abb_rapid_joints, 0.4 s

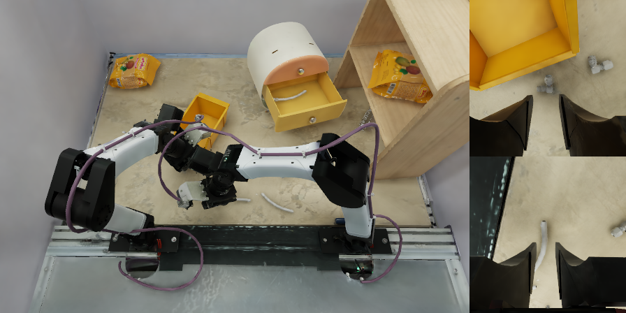R joints 71 115 81 -41 -13 -41, 120 85 36, -14 32 -94, 92 40 0, 26. L joints -17 81 42 -31 10 28, 246 214 35, 26 -26 -93, -74 -68 -2, 40. Camera -168 31 879, 46 1 -89, 1 -100 -1
T_ROB_R: MoveAbsJ [70.7,114.5,80.9,-40.5,-13.2,-41.3], vmax, fine, tool0;
T_ROB_R: g_MoveTo 26.4;
T_ROB_L: MoveAbsJ [-17.1,81.4,42.2,-31.0,9.8,28.3], vmax, fine, tool0;
T_ROB_L: g_MoveTo 39.5;

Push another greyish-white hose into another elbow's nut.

T_ROB_R: MoveAbsJ [70.7,117.4,81.0,-39.3,-14.5,-42.1], vmax, fine, tool0;
T_ROB_R: g_MoveTo 26.8;
T_ROB_L: MoveAbsJ [-17.3,84.9,41.8,-28.5,9.6,28.2], vmax, fine, tool0;
T_ROB_L: g_MoveTo 40.1;
